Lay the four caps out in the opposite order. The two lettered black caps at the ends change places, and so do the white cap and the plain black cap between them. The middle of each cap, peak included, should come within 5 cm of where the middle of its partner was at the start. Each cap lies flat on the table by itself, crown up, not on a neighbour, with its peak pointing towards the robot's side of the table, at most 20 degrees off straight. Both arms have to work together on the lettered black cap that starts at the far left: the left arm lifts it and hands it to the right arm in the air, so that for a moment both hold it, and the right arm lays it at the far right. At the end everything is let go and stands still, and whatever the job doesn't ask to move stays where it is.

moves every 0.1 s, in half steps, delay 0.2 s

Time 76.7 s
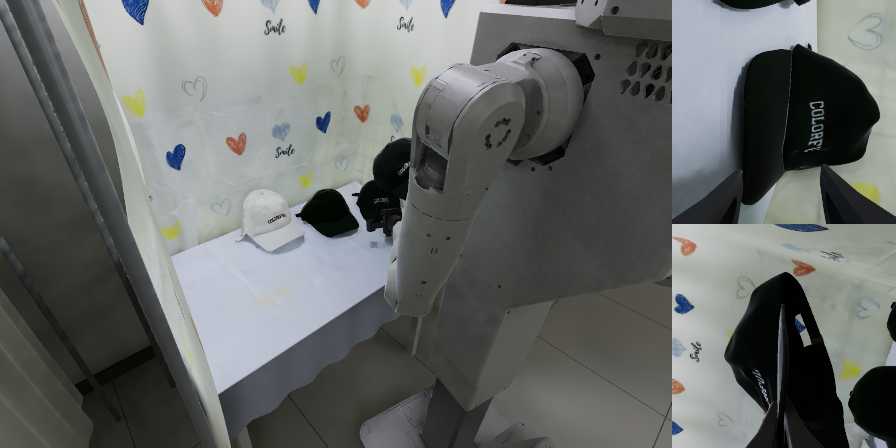C535 R581635518453477585503596528004e687632400 L549694546479535591492406534047e547642393 E500544

L490508497
L495506497
L495508497
L496506498
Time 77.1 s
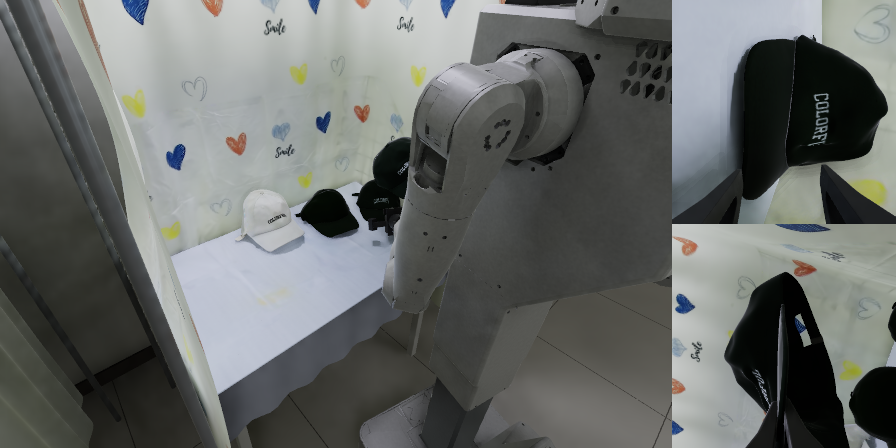C535 R581634518453477585503596528004e687632400 L550694547479536591492407535047e546642394 E500544

L498504499
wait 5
L499504506
L497508510
L496510512
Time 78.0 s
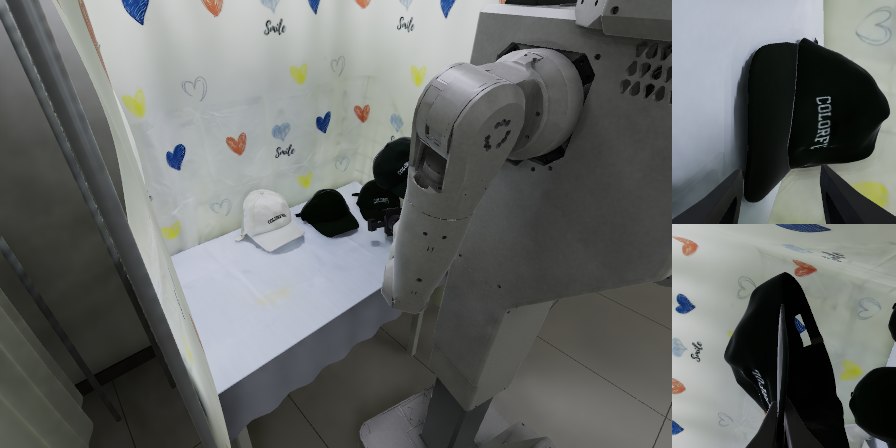C535 R581634518453477585503596528004e687632400 L549695547479536591492407535047e546642394 E500544

L496506516
L501502521e488496523
L502504519e486496524
L497502519
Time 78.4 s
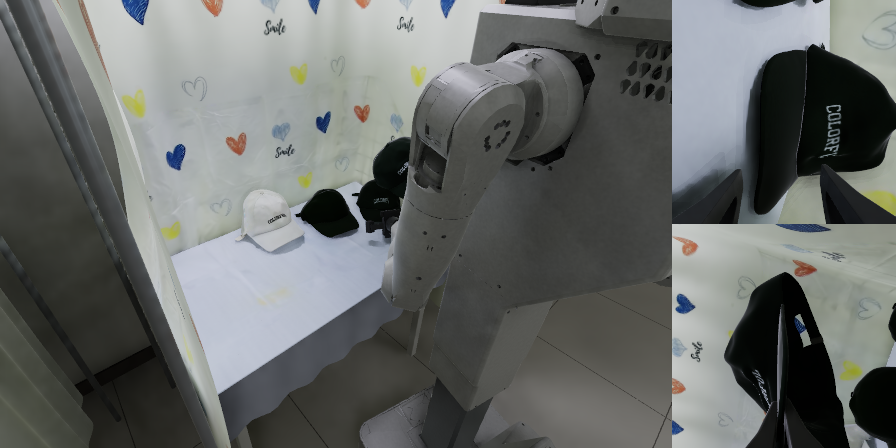C535 R581634518453477585503596528004e687632400 L547697548478537590491407536047e545641396 E500544

L495506515
L498510513
L503512508
L508508506
